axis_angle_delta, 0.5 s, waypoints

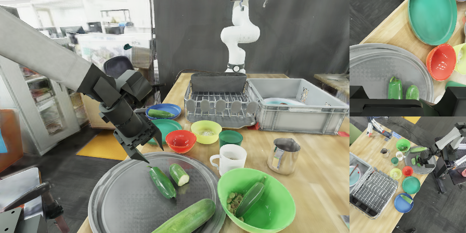R 346 104 87, 39 24 -89, 90 11 42, 50. Camera 242 -279 405, 37 81 -46, 90 -43 -5

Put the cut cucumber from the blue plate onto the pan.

position: 7.4 19.9 1.0; rotation: -0.05 -0.44 0.90 24.6; gripper: 5.0
